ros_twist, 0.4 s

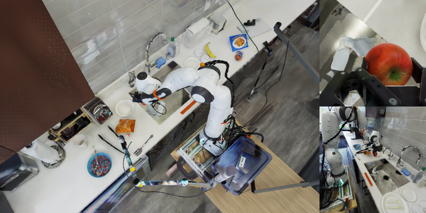R 518 212 304, 3 1 -100, 76 65 3, 66. Camera -145 622 1713, 34 -30 -89, -65 -76 0

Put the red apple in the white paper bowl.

twist: {linear: {x: 0.132, y: 0.217, z: -0.034}, angular: {x: 0.00, y: -0.02, z: -0.15}}
gripper: {position: 0.027}
